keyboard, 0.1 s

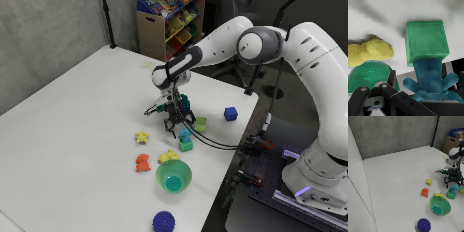R 49 812 597, 33 62 -71, 93 -10 34, 88. Camera 892, 0 75 66, 100 0 0

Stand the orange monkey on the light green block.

> a11 r11 w5 i1 j1 x1
